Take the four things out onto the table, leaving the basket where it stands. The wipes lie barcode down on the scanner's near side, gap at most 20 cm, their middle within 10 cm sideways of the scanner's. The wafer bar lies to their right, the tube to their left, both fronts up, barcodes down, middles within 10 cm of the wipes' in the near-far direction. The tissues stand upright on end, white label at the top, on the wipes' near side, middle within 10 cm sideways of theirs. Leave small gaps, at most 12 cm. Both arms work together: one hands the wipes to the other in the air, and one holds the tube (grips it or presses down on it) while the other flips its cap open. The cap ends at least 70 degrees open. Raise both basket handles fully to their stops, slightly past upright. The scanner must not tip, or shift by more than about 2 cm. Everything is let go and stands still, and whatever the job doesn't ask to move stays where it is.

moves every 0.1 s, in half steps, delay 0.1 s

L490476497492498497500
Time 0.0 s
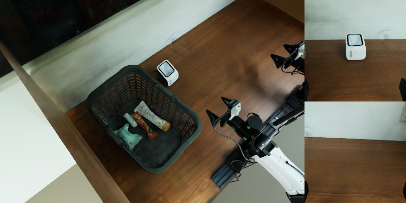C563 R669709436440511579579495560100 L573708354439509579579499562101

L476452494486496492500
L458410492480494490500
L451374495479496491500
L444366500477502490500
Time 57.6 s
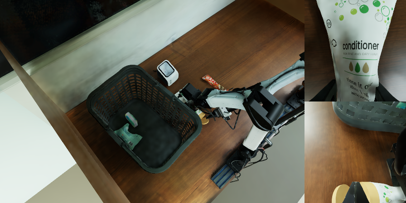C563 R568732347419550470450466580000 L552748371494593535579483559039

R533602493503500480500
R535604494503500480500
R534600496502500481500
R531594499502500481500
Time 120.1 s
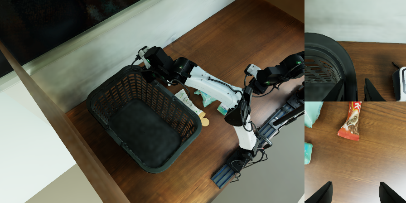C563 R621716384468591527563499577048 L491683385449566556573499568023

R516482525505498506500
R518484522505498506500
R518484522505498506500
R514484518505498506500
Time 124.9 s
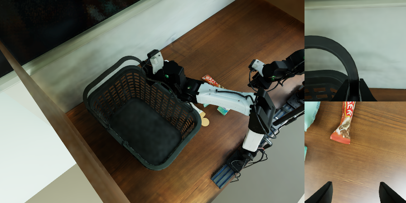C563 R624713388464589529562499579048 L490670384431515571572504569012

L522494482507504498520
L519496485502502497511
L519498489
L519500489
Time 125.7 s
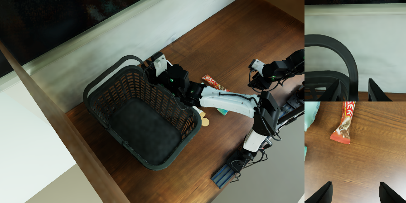C563 R624713388464589529562499579048 L493669382431512571572502569030

L478496506465470513500
L474482510461466521500
L468486508458464521500
L469498501468470515500
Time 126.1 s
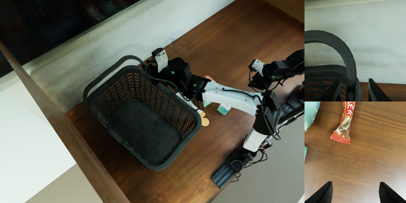C563 R624713388464589529562499579048 L493670383425521563566512574030

L467512497465468513500
L467522497460464509500
L470522499456462511500
L473516499455460513500
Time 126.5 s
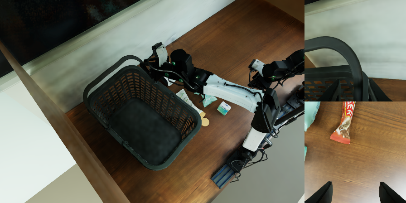C563 R624713388464589529562499579048 L490669383415525547553530579030

L473514492455456513500
L476514489455454513500
L478514486455454513500
L481514485456452511500
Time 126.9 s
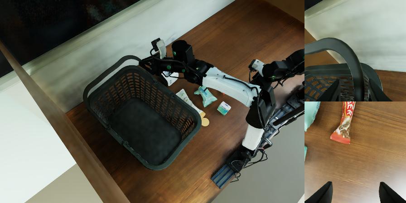C563 R624713388464589529562499579048 L489669384407526527537548580030

L482512484457450512500
L484510485459448511500
L487510485463452509500
L489510484465456509500
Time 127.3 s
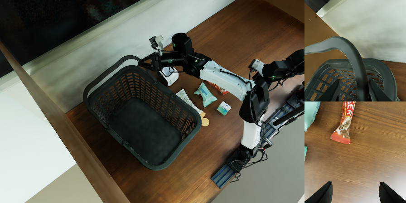C563 R624713388464589529562499579048 L487669383403523503517564575030

L494510485475468506500
L495510486482478504500
L495508491489486501500
L495508496492488501500
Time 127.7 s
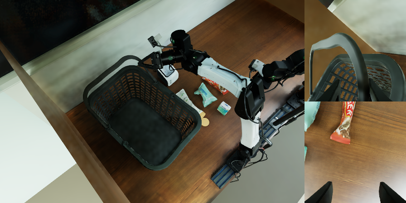C563 R624713388464589529562499579048 L487669382402520491508571570030

L495508496492490501500
L495508496492490501500
L497508498493492499500
L497506500496494499500
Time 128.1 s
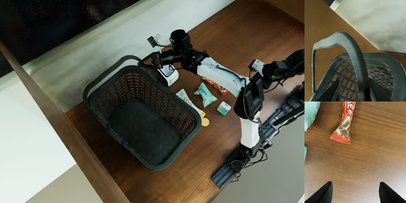C563 R624713388464589529562499579048 L486669381403519487505572569030

L497504500
hold
hold
hold
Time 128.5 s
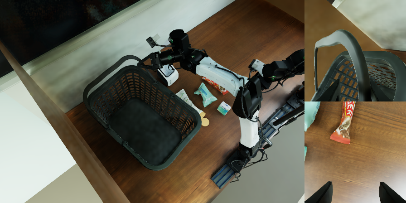C563 R624713388464589529562499579048 L486670381403519484503573568030

hold
hold
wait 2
L502492501508494506500
L502482501515486509500
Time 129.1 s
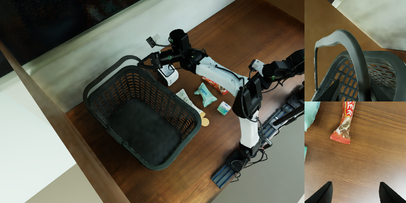C563 R624713388464589529562499579048 L486670381403519484503574568030

L506470499528478516500
L509460495537474521500
L518454483543474523500
L522452474548476527500
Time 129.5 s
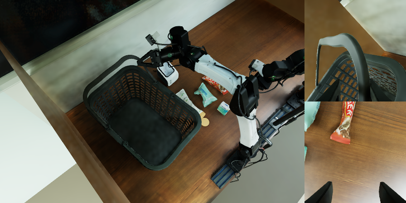C563 R624713388464589529562499579048 L486667381404515477492567574030

L530450468553478526500
L535450461554482525500
L544450453556484523500
L552444446557484524500
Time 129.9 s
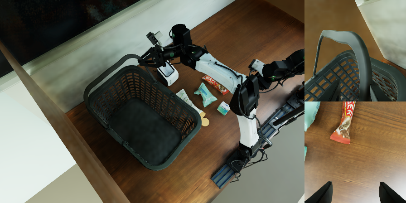C563 R624713388464589529562499579048 L488664380405511471480548585030

L555444439560484524500
L556450437563486523500
L556462437561490522500
L553472442558492523500
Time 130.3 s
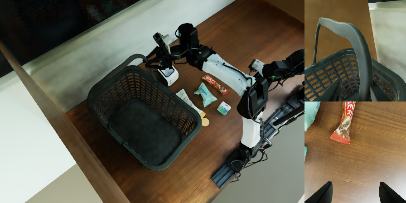C563 R624713388464589529562499579048 L494659375405510469472522593030

L540480455545494517500
L535486461538494517500
L534488463533496516500
L531490463527496514500
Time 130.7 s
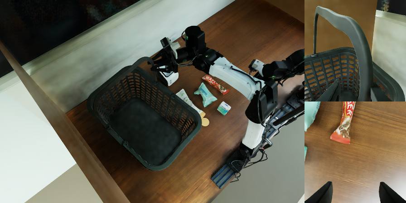C563 R624713388464589529562499579048 L499658370405509470469498595030

L530490465523498513500
L527492468523498513500
L526494470517498511500
L525494471517498511500
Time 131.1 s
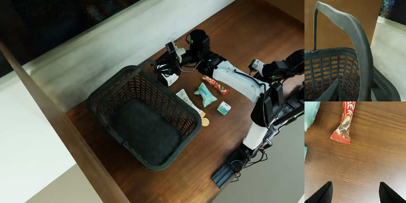C563 R624713388464589529562499579048 L502657368405506470470485594030

L526496472516498512500
L525496471514498511500
L521496476508498506500
L517494478
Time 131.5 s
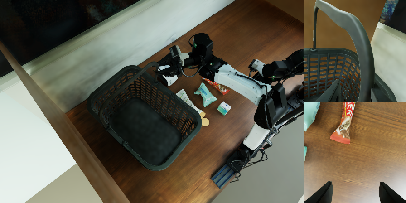C563 R624713388464589529562499579048 L503658366404503471471477593030

L515494481
L515494481
L515494481
L512494484
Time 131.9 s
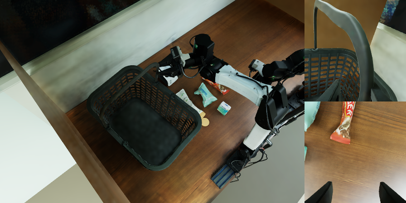C563 R624713388464589529562499579048 L504658365404503471471476593030

L509494489
L505496494
L501496498
hold
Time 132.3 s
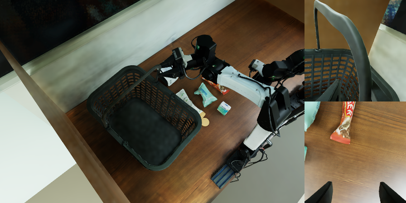C563 R624713388464589529562499579048 L505657364405503470470475592030

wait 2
L502498507502504501500
L504498511
L527500521500512500500
L548504530498520499500
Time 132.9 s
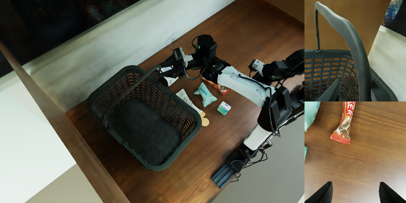C563 R624713388464589529562499579048 L505656363405502469470474592030

L565502537498526499500
L566500539500528500500
L564504535500526497500
L562510531498524493500
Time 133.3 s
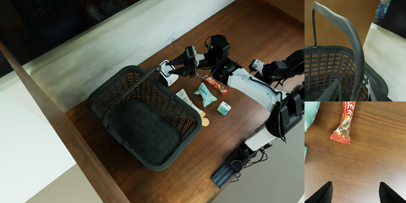C563 R624713388464589529562499579048 L517655367402502479479473594030

L553520503499514484500
L544524479503506480500
L526522454513496480500
L514516443521492483500
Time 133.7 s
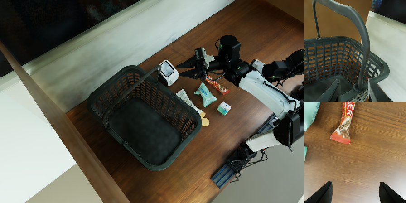C563 R624713388464589529562499579048 L526659364402511484482482597030

L503508437525488484500
L497502432527486485500
L496500434528488484500
L495504435526488482500
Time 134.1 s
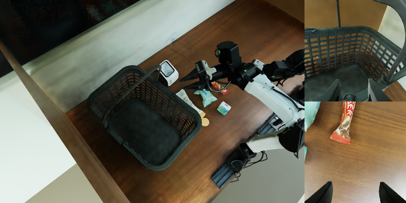C563 R624713388464589529562499579048 L529663350406523476471483594030

L496506436525488481500
L498510438524488478500
L499512439523486477500
L499512439523484477500
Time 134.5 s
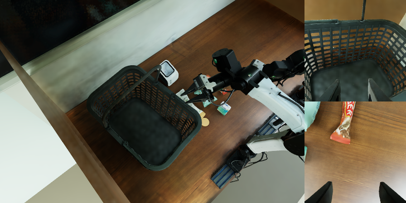C563 R624713388464589529562499579048 L530665336413536467459482589030

L502514438521484476500
L505516438521484473500
L505516438521484473500
L506516444520484475500
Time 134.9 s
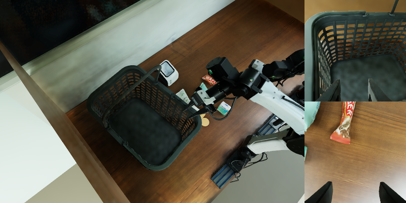C563 R624713388464589529562499579048 L532667322424550459445484582030

L502514468516490482500
L500516477515492484500
L500518477513492483500
L500518474511492483500
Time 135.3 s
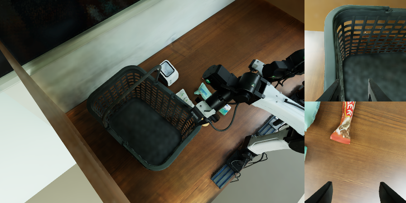C563 R624713388464589529562499579048 L534669313433560456437485576030

L496516482509494485500
L495514491508496486500
L492514494507496488500
L491516495505498486500
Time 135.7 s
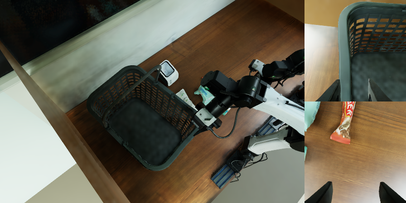C563 R624713388464589529562499579048 L535671308438564455433486573030

L491516495505498486500
L492516494504498488500
L492514494504498488500
L494516495504498488500
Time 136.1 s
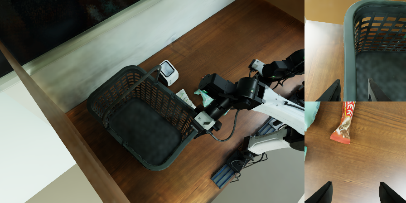C563 R624713388464589529562499579048 L536672305442567454430488570030

L492512501503500490500
L491510505503500492500
L489508507503502492500
L489508507503502492500
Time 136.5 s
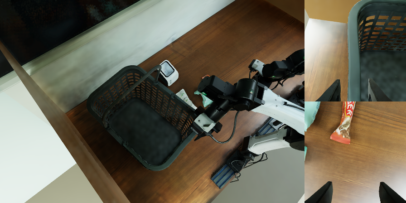C563 R624713388464589529562499579048 L536673304444568453429489569030

L488508506503502492500
L488508506502502494500
L491508505
L496504505
